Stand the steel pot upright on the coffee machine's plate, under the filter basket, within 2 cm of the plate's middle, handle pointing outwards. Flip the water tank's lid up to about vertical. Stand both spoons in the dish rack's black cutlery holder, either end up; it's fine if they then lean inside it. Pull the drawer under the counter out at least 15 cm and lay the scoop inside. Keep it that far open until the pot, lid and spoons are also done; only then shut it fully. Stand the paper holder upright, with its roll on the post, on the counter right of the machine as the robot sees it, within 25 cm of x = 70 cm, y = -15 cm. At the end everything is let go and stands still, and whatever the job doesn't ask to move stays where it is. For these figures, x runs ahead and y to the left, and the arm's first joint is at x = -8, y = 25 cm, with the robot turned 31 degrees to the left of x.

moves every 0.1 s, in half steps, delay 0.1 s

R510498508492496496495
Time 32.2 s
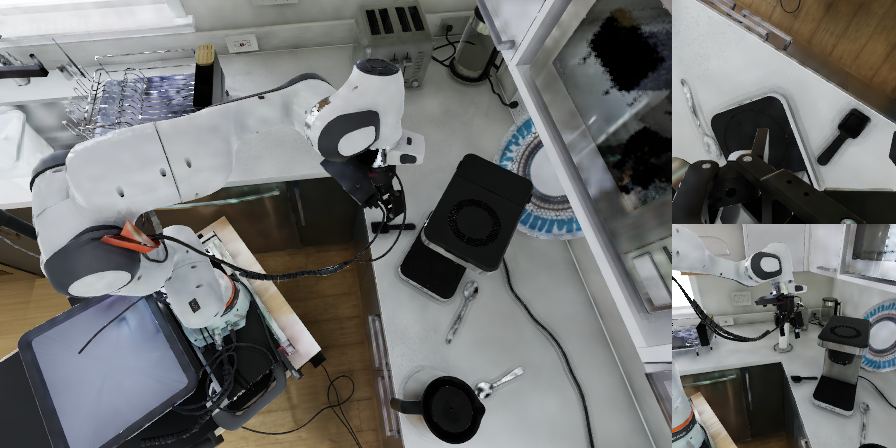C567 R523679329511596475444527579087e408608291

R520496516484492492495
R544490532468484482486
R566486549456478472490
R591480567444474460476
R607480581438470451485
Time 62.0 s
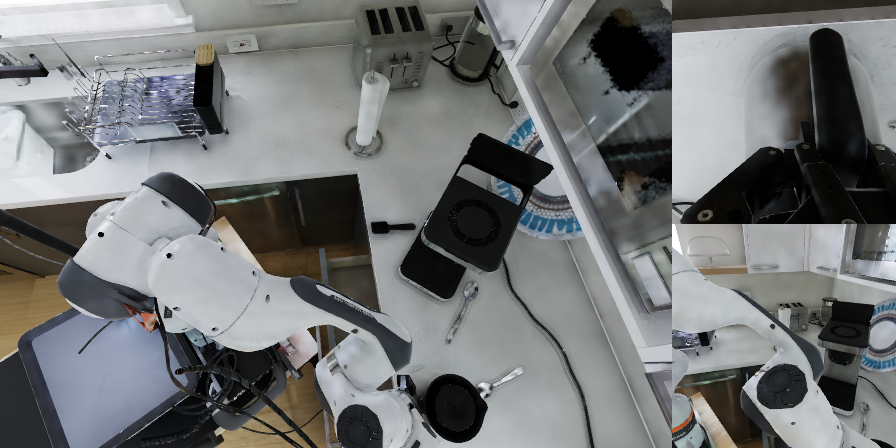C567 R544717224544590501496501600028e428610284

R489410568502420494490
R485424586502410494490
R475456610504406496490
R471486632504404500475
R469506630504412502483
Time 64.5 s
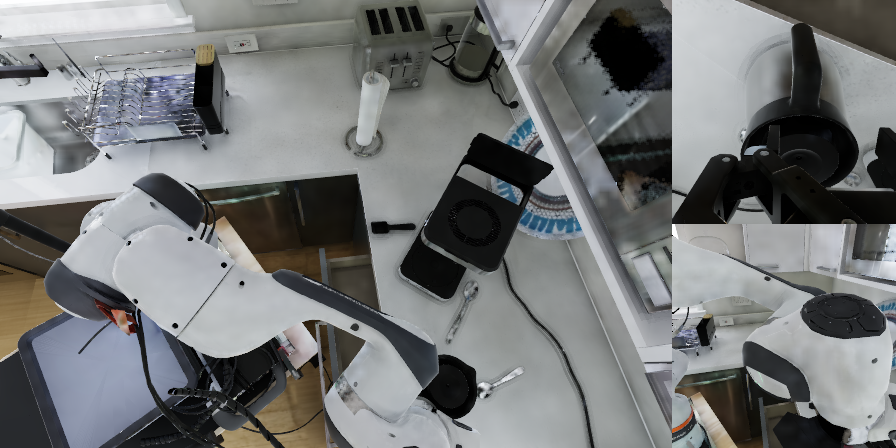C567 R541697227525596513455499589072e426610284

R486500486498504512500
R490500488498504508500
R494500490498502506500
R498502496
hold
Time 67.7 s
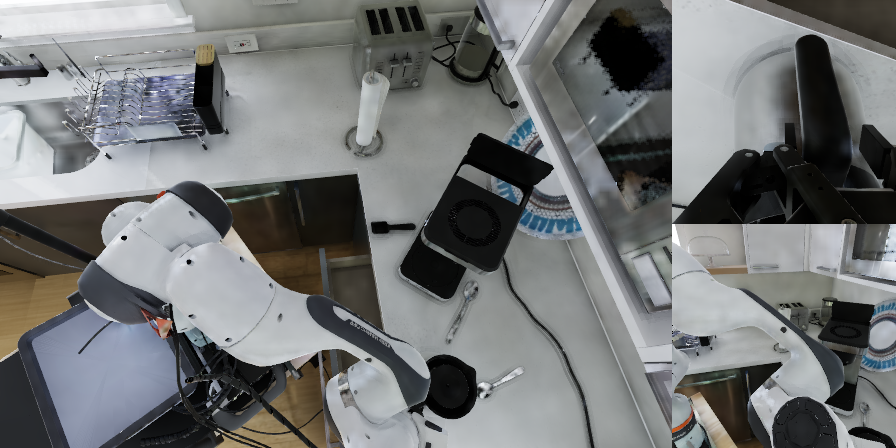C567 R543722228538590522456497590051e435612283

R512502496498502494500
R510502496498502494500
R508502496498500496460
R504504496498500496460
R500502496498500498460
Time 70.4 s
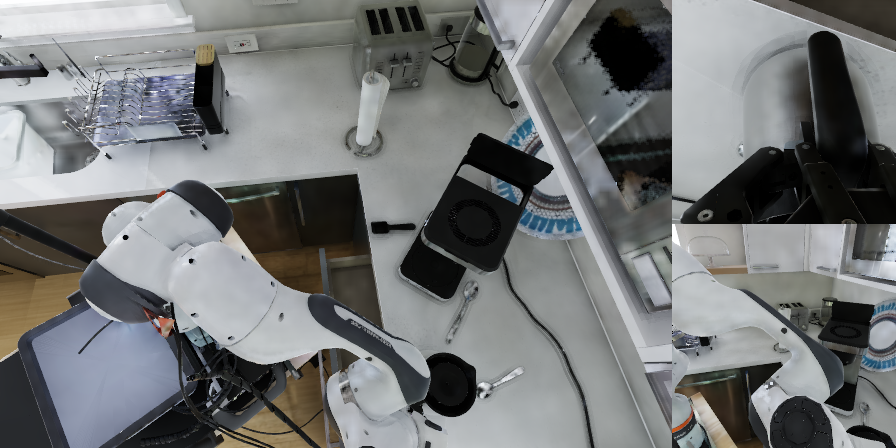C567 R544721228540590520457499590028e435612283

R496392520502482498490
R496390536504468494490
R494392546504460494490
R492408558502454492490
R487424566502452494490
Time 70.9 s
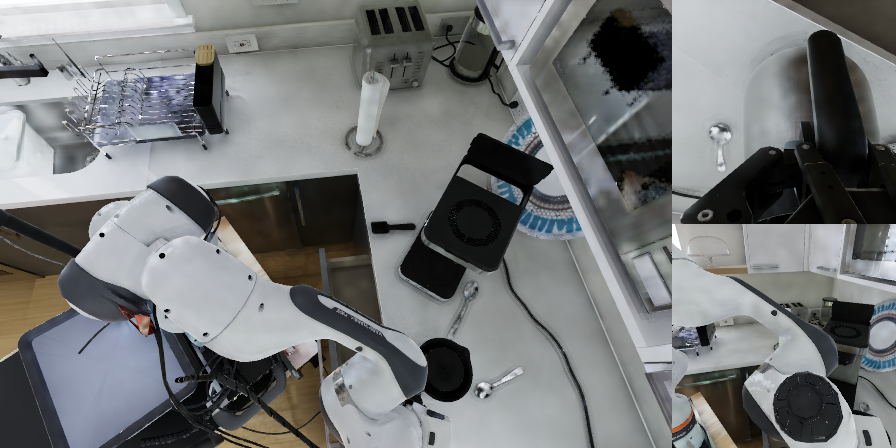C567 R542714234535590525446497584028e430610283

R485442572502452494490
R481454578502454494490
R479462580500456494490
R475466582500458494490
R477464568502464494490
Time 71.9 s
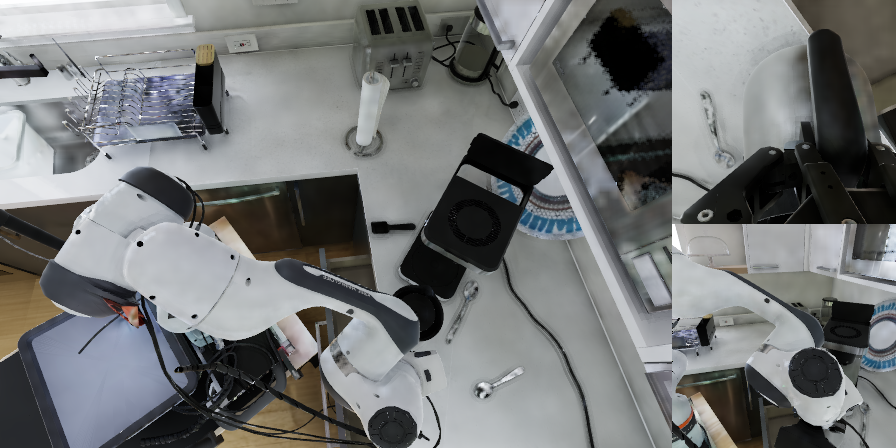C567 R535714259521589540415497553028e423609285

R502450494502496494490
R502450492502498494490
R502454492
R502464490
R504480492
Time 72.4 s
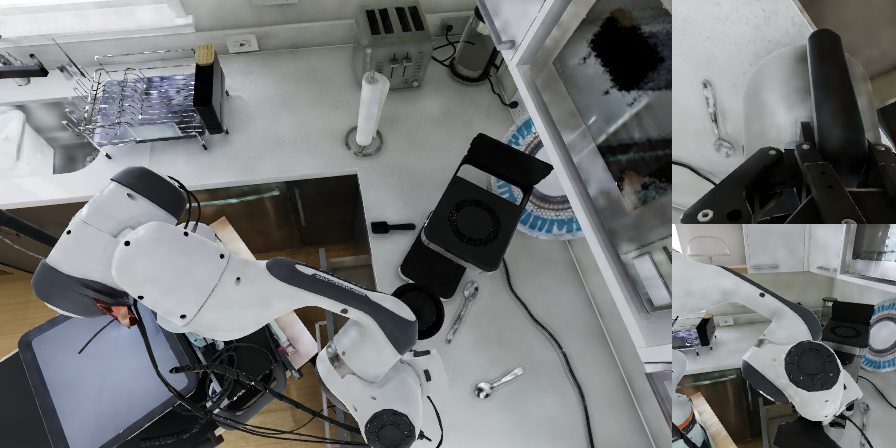C567 R535709259523588541414499552028e420609285

R504496494
R504508498
R504512500
R504512500
R506510500
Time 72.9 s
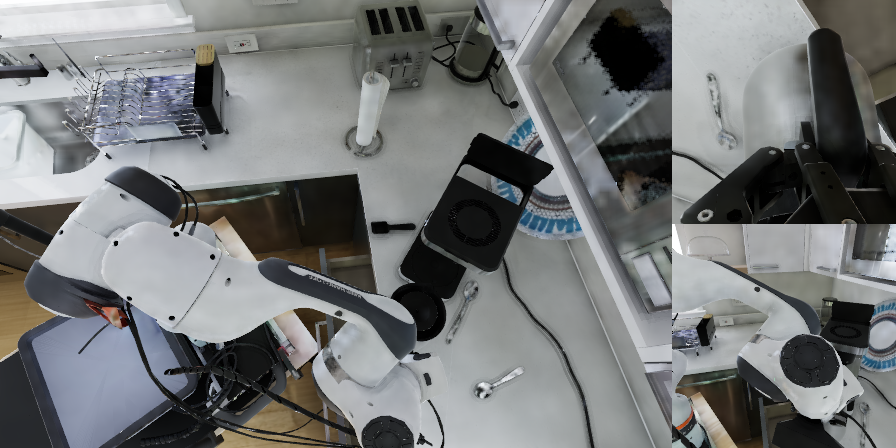C567 R535706258524588541414499552028e419608285

R506508500
R506502500
R506498500
R506496500
R504496502
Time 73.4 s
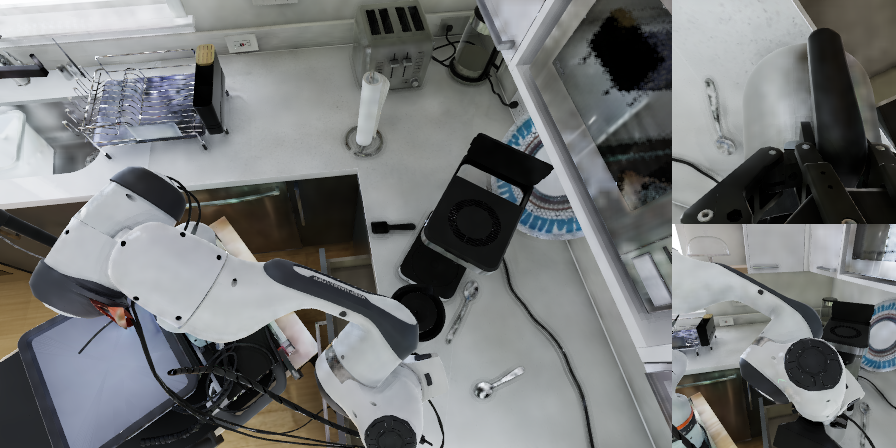C567 R535708258523588541414498552028e420609285

R504498502
hold
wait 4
R510504510
R518506520504500498490
R528508532
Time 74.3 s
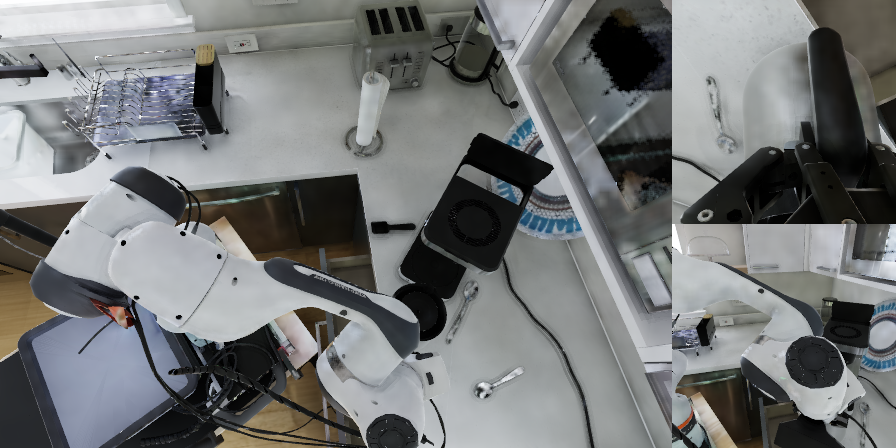C567 R535707259523588541414498552028e420609285

R536510538506500496490
R540510540504502496490
R540510540504502496490
R536508536
R532504534
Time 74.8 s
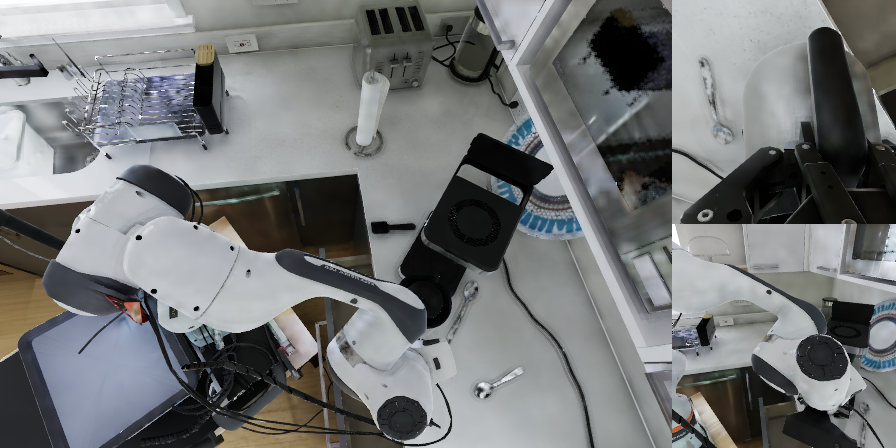C567 R540709266523587543414498551028e423609286

R528502530
R528502528
R526502528
R526502526
R526504526
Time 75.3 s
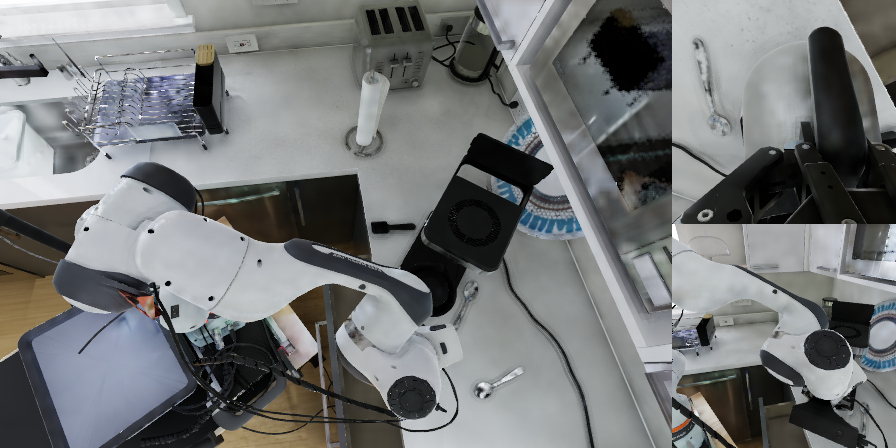C567 R544709273523587543414498551028e425609287

R526506526
R526508524
R524510522
R524512522
R524512520
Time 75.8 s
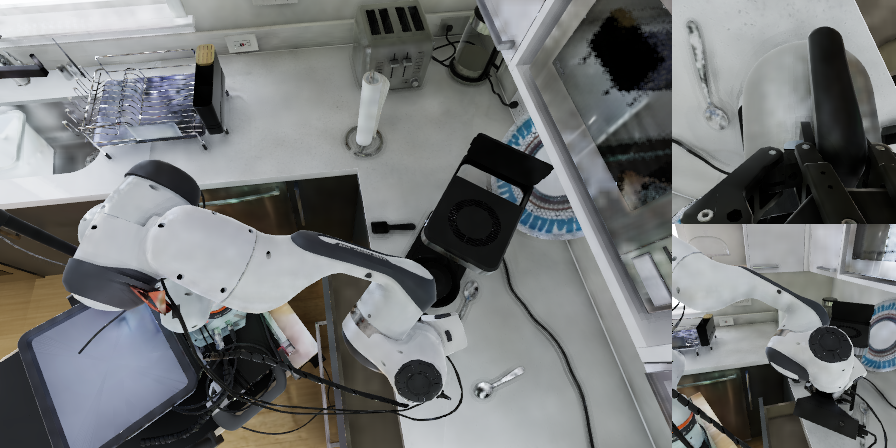C567 R547710277523587543414498551028e427609288

R524512522
R524512522
R526512526
R526512528
R530512534
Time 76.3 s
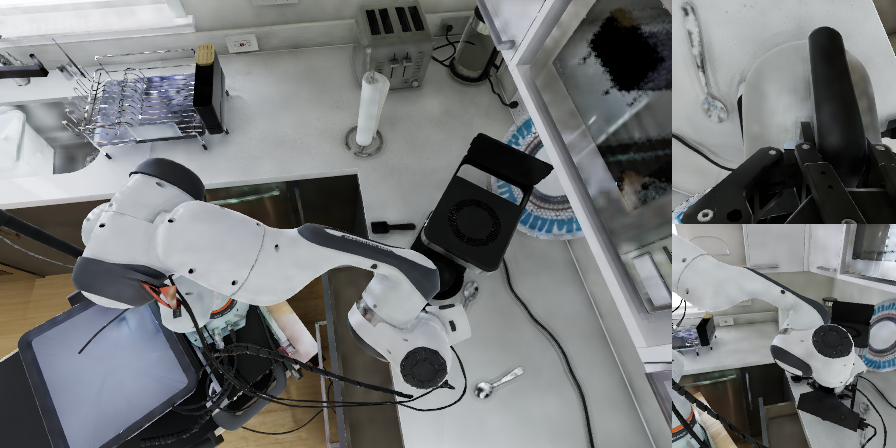C567 R550711282524587544414498551028e429610289

R532512538
R536512544
R538514546
R538514546
R538514544
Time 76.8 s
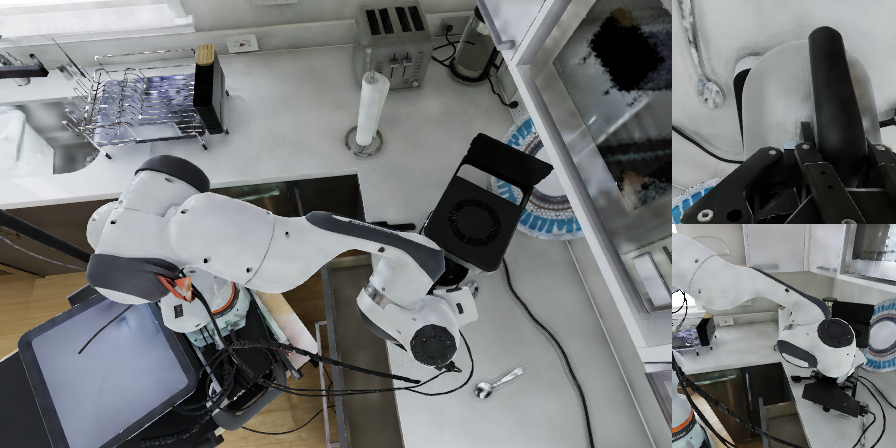C567 R555711291524587544414498551028e432610290

R536514538
R532516534
R528516526
R524516520
R518516510
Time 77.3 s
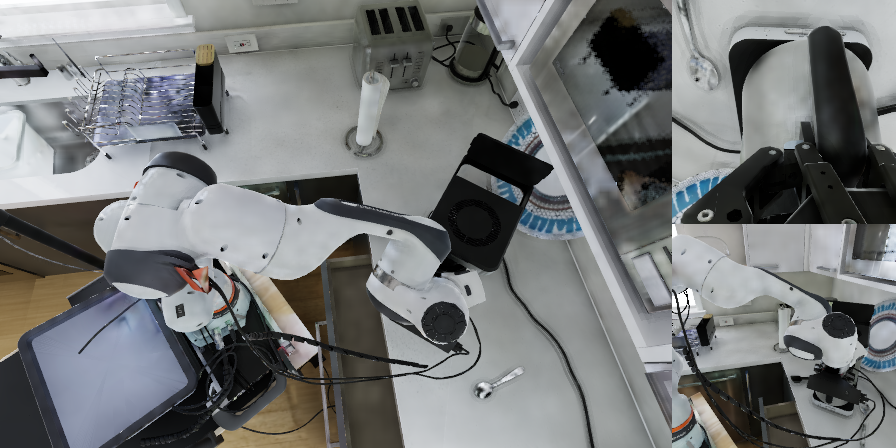C567 R560711299524587544414498551028e435611292

R512516502
R508518498
R506518496
R506518494
R506518494
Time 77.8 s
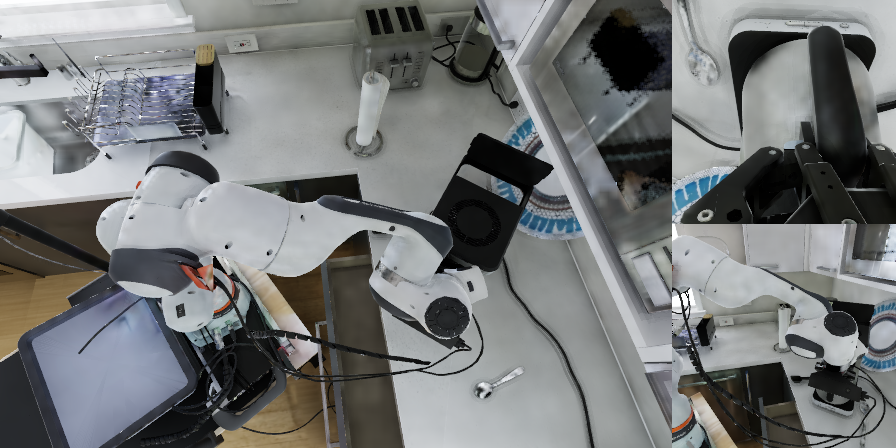C567 R562711301524586544414498551028e436611293

R504516494
R502516494
R500514496
R500512496
R498510498
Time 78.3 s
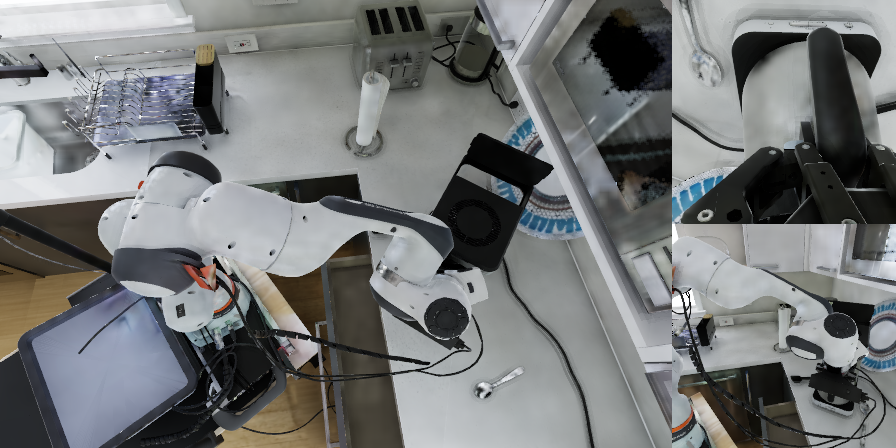C567 R563711300525586544415498552028e437612293

R498510498
R498510498
R498504500
R498500500
R498500500500500502528
R498500500500500502528
R498500500500500502528
R498498502500500500520
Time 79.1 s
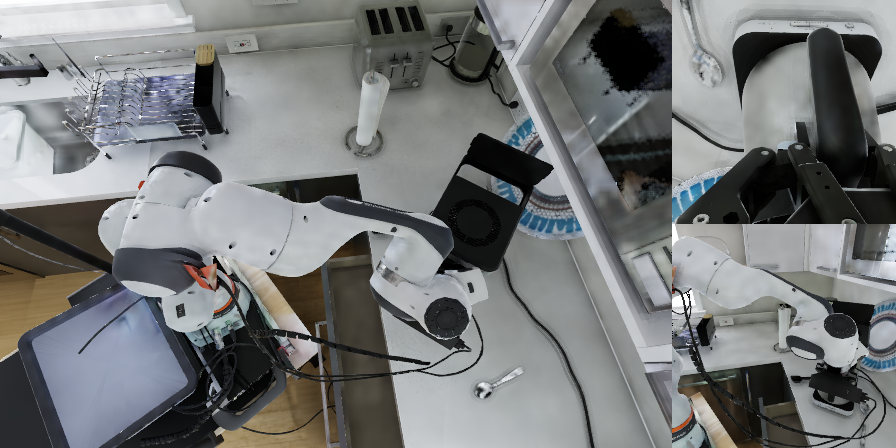C567 R563712300525586544415499552040e437612293

R498496502500500500511
R496496502
R496496500
R496496500
R496496500
R496496500
R496496500
R496496500
R496496500
R490494490
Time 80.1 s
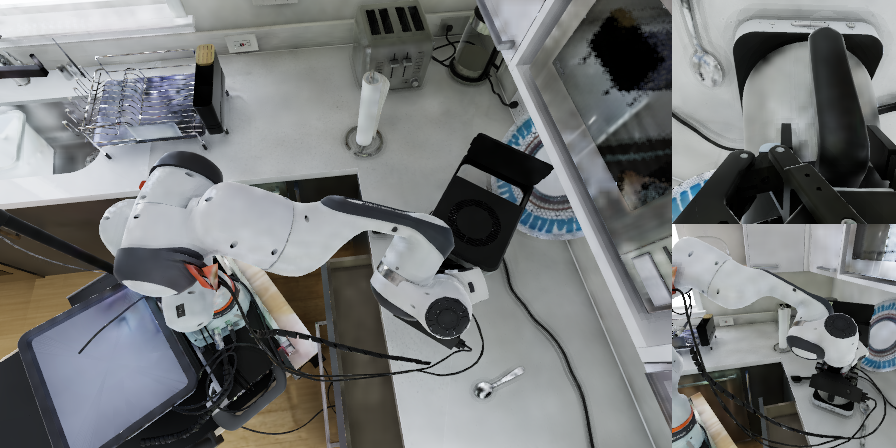C567 R563712300525586544415499552056e437612293

R484492482
R474488468500500502508
R466484460500498502508
R454482452500498504507
R448480448
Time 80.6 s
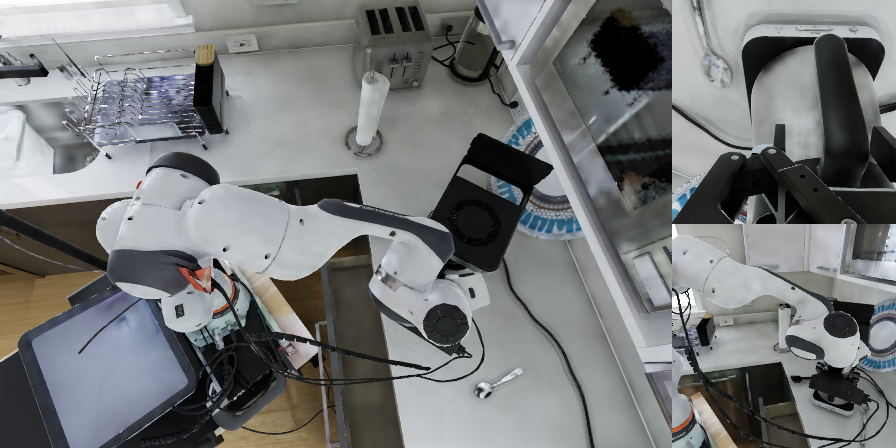C567 R562709296527586543416499554064e435611292

R441476439
R437474433500494502500
R439474423498496502500
R443478418496498502500
R463490408492506504500
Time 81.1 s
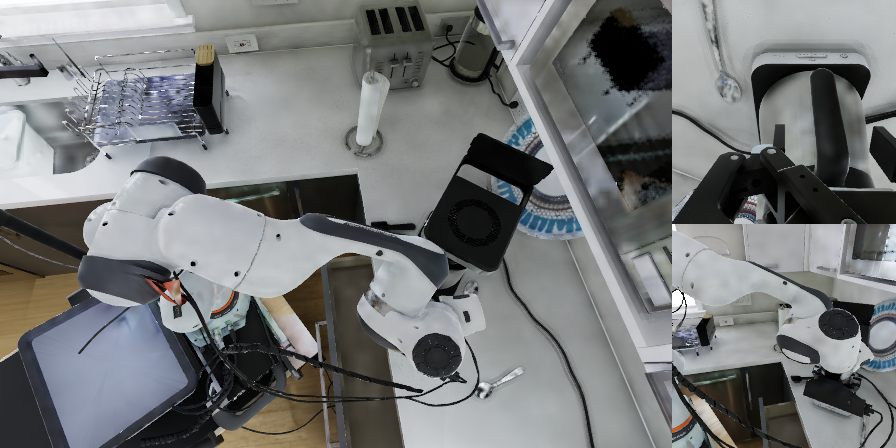C567 R556704284527586542416499555065e430610289

R481504400488512504500
R515528386486522506500
R549546372486532508500
R585566363486538508495
R611584359486540510495
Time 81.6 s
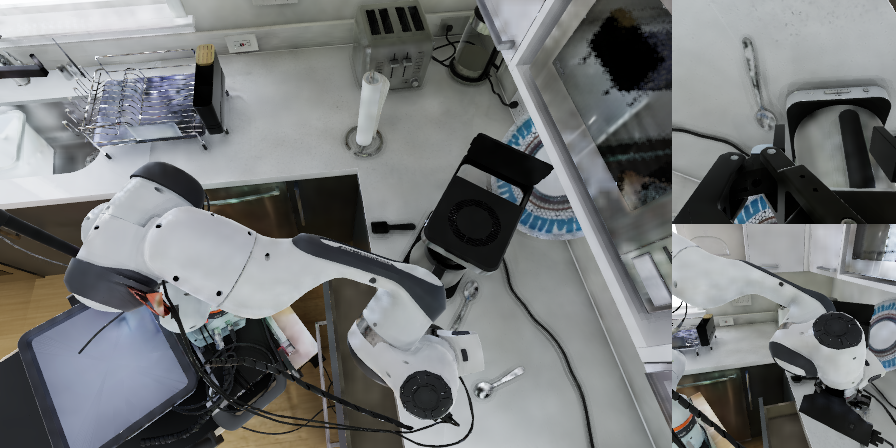C567 R555704264532588534424502565065e430610287

R633598371488538508495
R649606381490534506500
R657610395498534502500
R663610401504536498500
R651600415510536494500
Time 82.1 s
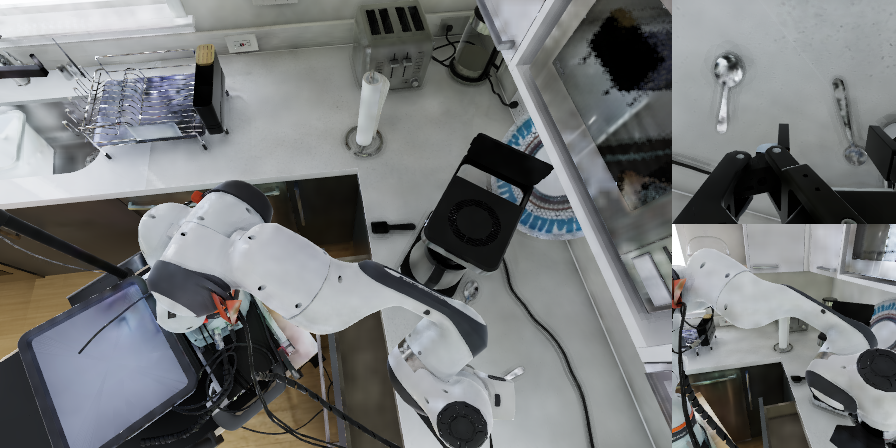C567 R575718243536591522441504581060e453620286

R637592425512536492500
R608570445510528492500
R584552459508522492500
R558530477506512494500
R538516488504508496500
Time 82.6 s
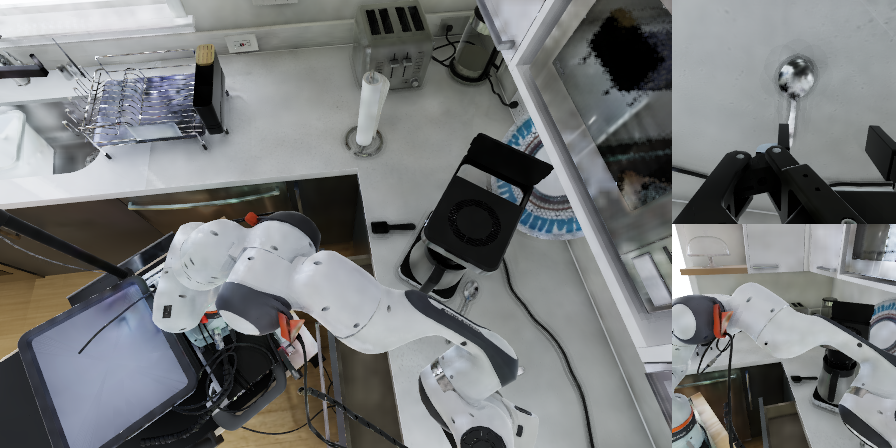C567 R593732232544588520457501590060e471635281

R526508494
R518508496
R514510498
R512512498
R510514498
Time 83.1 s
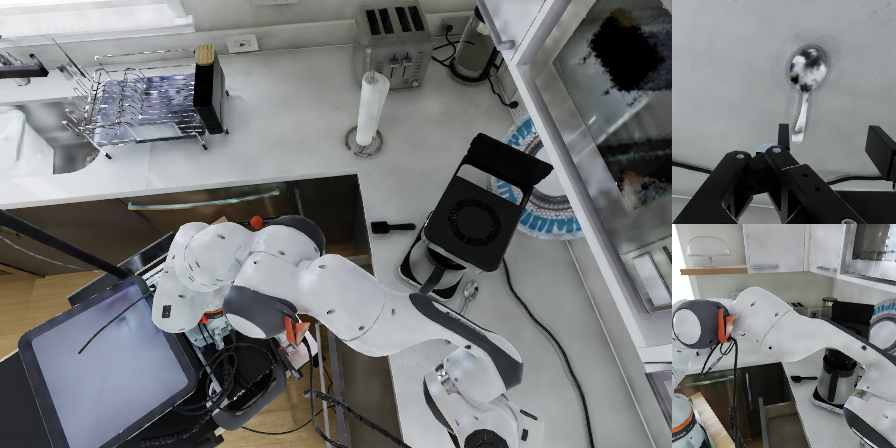C567 R596731231545587520460500591060e472637280

R508512498
R504506498
hold
hold
R498496500
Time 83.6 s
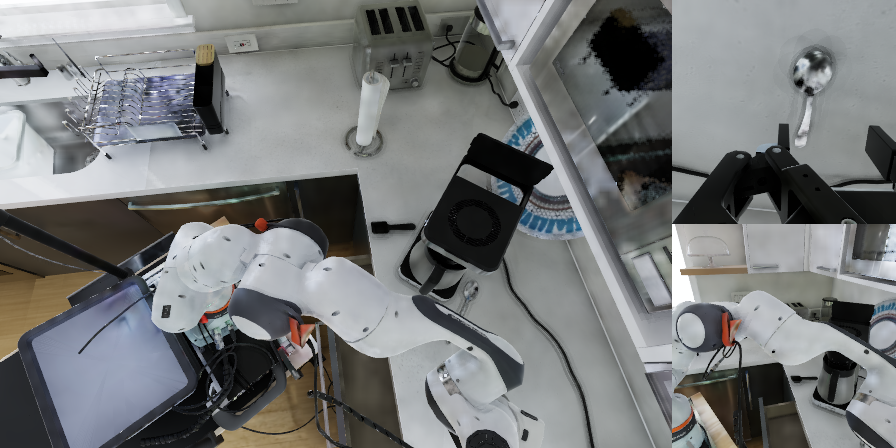C567 R597734231545587520460500592060e474639280

R498496502
R496498502
R496498502
R496498502
R496498502
R496498502
R496498502
R496498502
R496498502
R496498502
R496498502
R496498502
R496500502
R496500502
R496502502
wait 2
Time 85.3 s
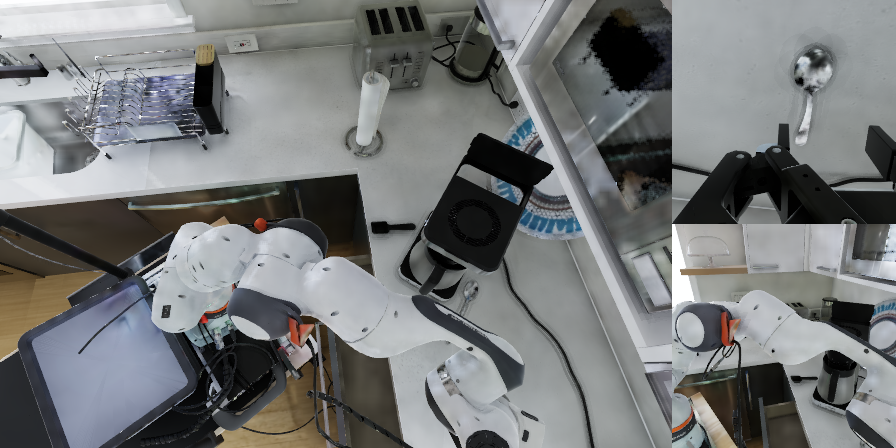C567 R597733231545587520460500592060e474639280

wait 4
R500518496
R500536492
R500558488
R504576484
R508582482
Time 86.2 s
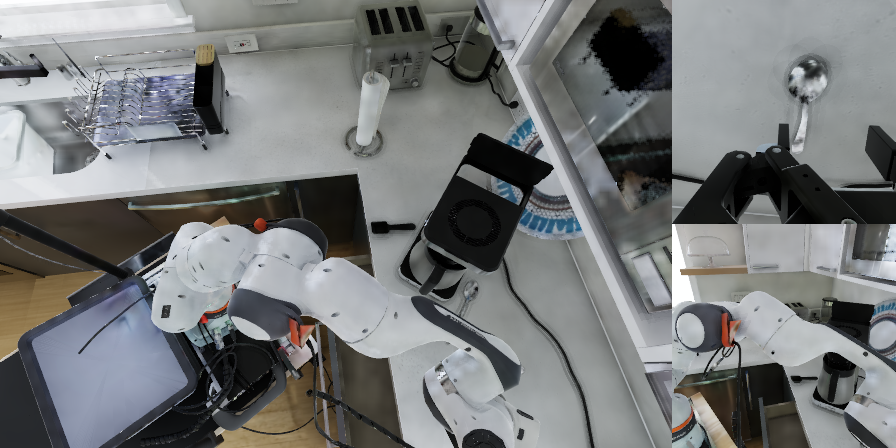C567 R596737231545587521460498592060e474639280

R510580482
R512568484
R514554486
R516540488
R518532488
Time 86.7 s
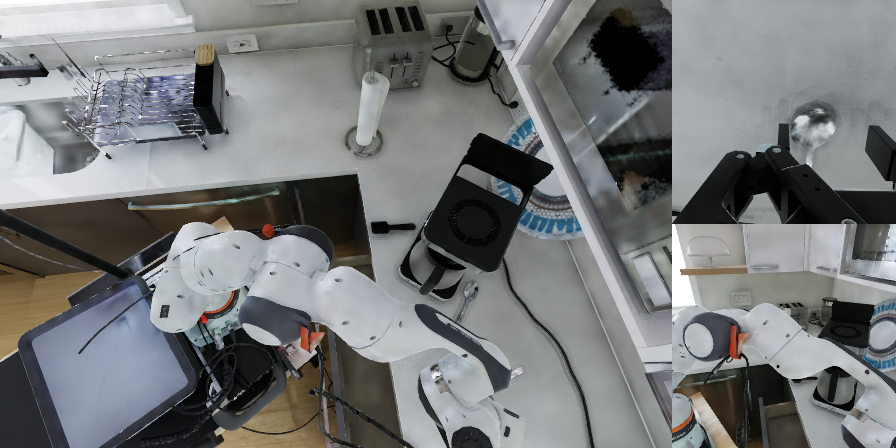C567 R595749231544587521461498592060e477643278

R518522486
R518516486
R518512486
R518510486
R516510486498498496460
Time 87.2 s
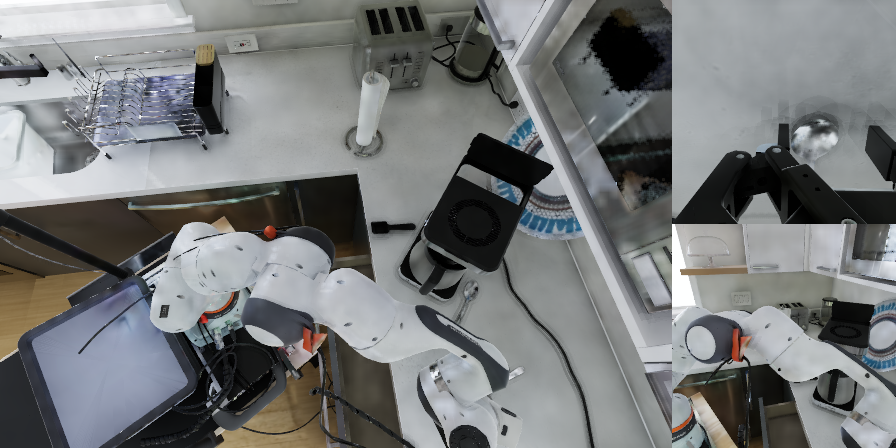C567 R595751230544587521460499592060e478645278

R512510490498498498460
R508506494498498498460
R504502498500500500460
R500504504500500502464
R498504504500500502465
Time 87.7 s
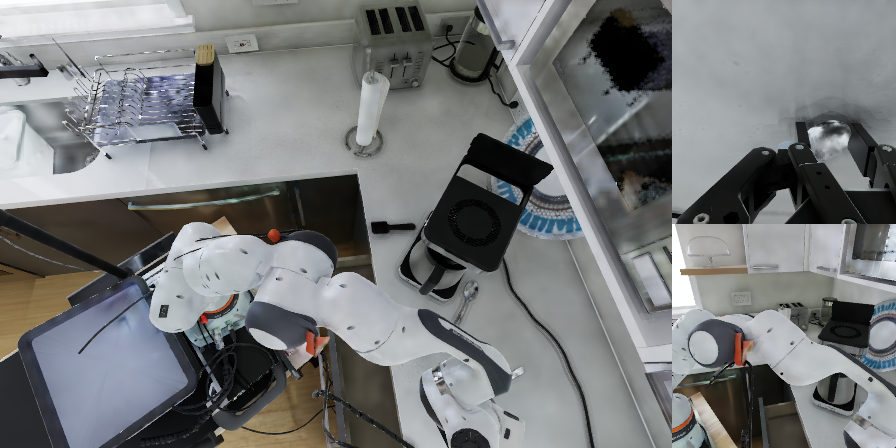C567 R597751228546587520460500592035e479647277

R496504504500500502465
R494504504
R494504504
R494504504
R494504504
R494504504
R494504504
R494504504
R494504504
R494504504
R494504504
R494504504
R494504504
R494486504
R494468504
R494446504
R492422502
R470394508502494510490
R450372514502490518490
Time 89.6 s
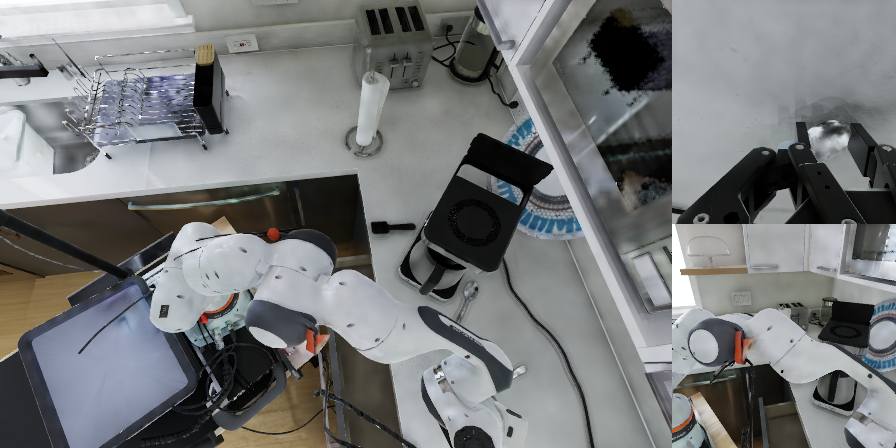C567 R598749229545587519459501591035e478645278

R418346525504482530490
R394326533502478538490
R376314541502474544490
R368306543500472546490
R364308545496470548490
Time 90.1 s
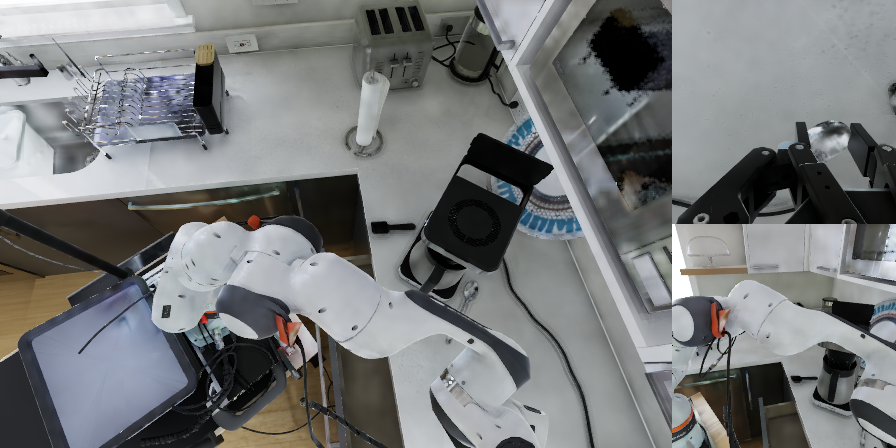C567 R584725235523594525448490585035e470634280

R362314543494470550490
R360322551490472550490
R357328559488474548490
R351340577484480546490
R345350591482484544490
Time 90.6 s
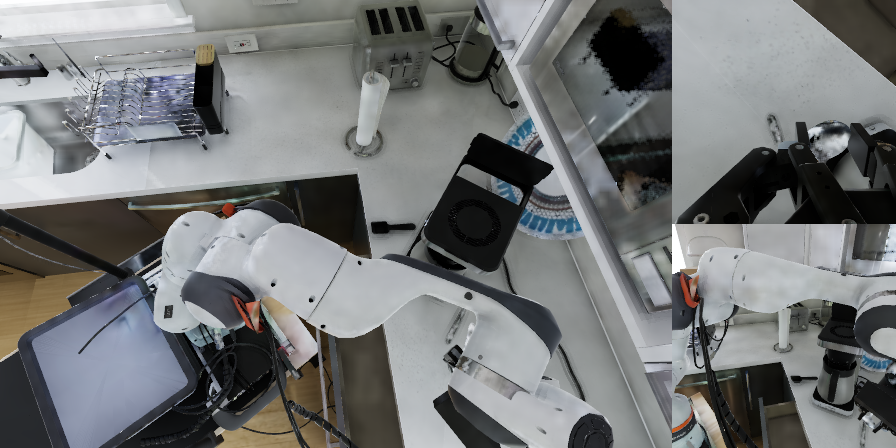C567 R559695246487596524437474573035e460625283

R341366611480488540490
R337380625480492536490
R331402641480498530490
R327418651482502526490
R325438656482506522490
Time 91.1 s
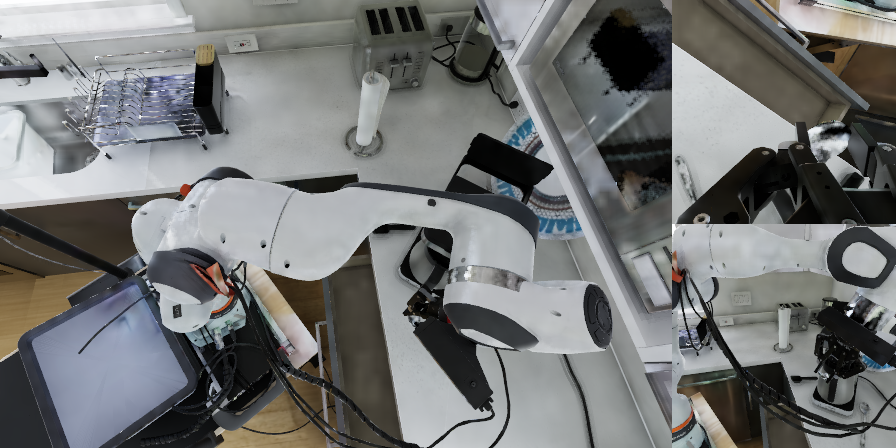C567 R534674269462592510439466571035e447616291

R323450660482508520490
R325466660482512516490
R327476661482514514490
R331484661482516512490
R335488665484518512490
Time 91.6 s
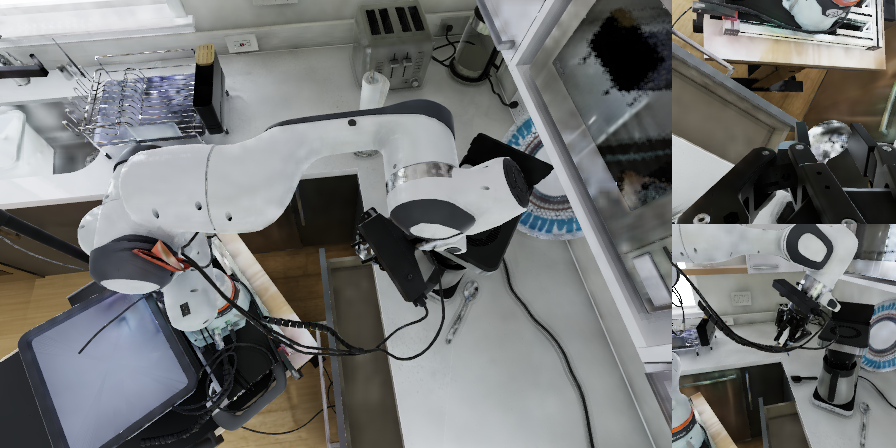C567 R507667302450587502446467578035e427609294

R337488669486520512490
R341488669488522512490
R345486667488524512490
R347484665488524512490
R351482665488526510490
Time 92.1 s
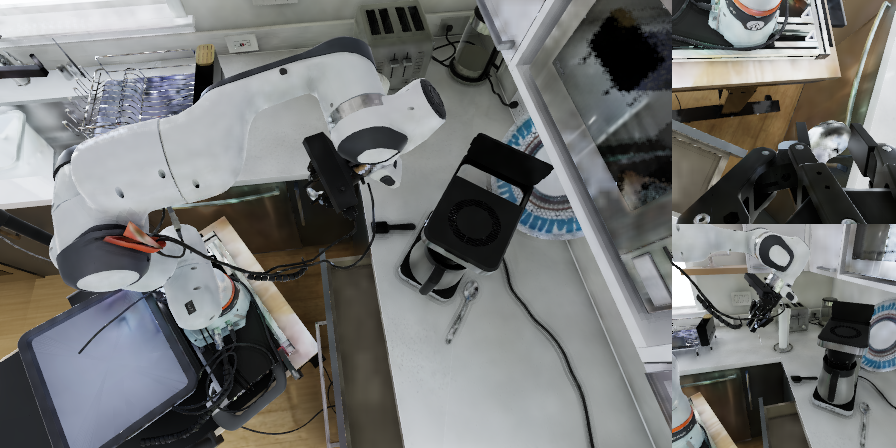C567 R483667334443582499455470584035e414608293

R357482667488526510490
R363482669488528508490
R367482671488528508490
R369480671490530508490
R371478673490532508490
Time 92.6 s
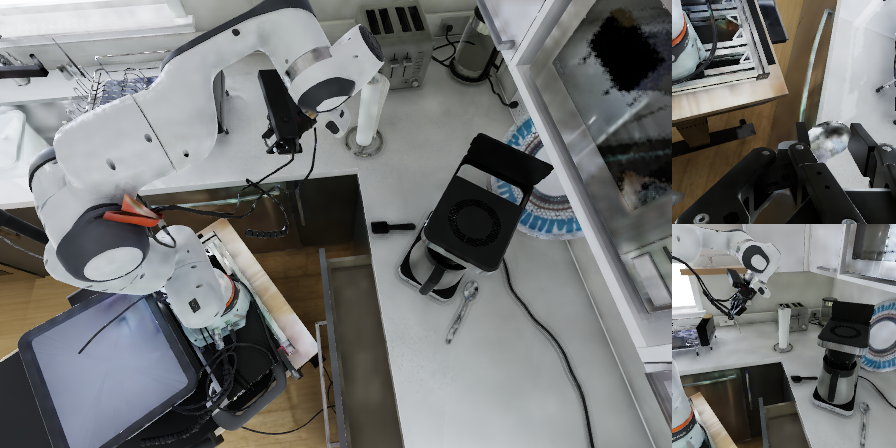C567 R454665370436577500471476592035e408608296

R372478675490534508490
R376478677490534510490
R374480679486534512490
R376478679484534514490
R372478681482534516490
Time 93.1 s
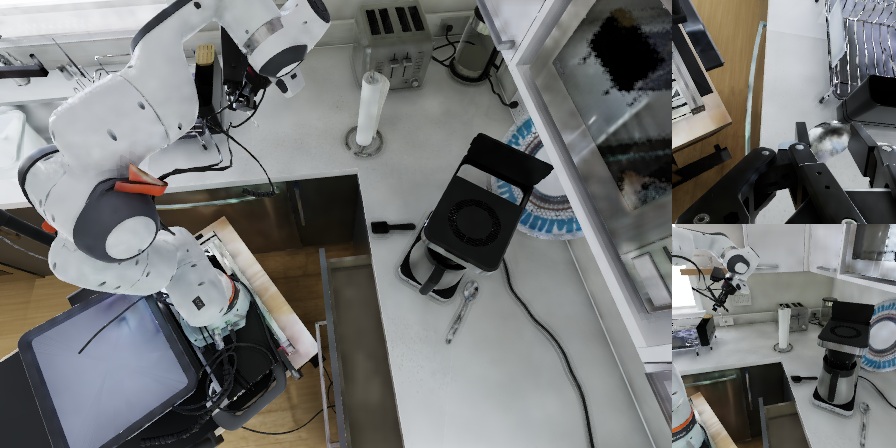C567 R428664403433574507490482598035e408608300

R370478681480534518490
R366482679476534522490
R362486677474536526490
R369488661472534530490
R377492647472532534490
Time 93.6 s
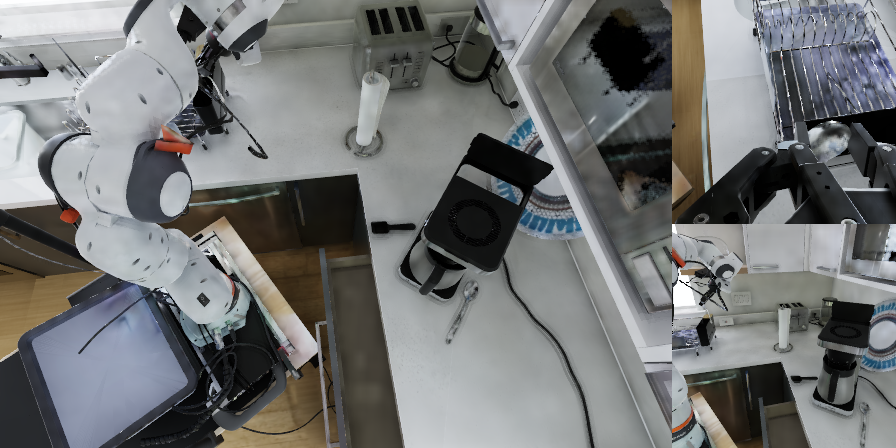C567 R401665434428569511511496599035e415610311

R407488615478526530490
R433486589482520526490
R468478558490514518490
R490472536496510512490
R500468522500506506490
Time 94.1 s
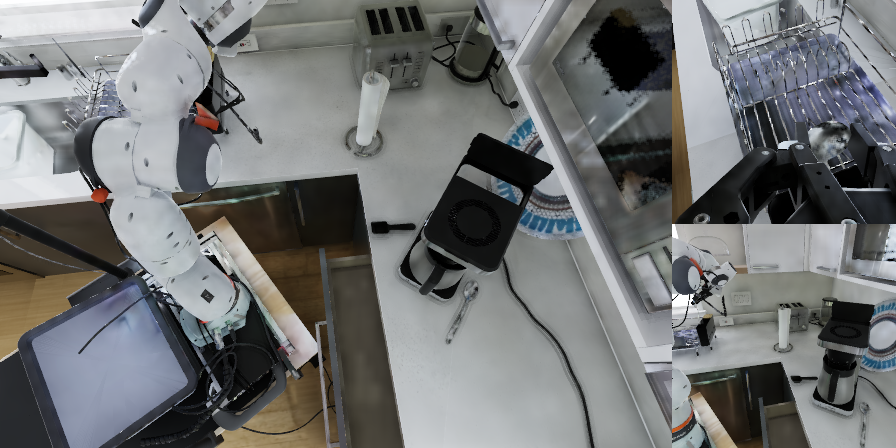C567 R384669450421560512523511597035e422614324

R502468514500506504490
R502470512
R500472510
R500476508
R500486504
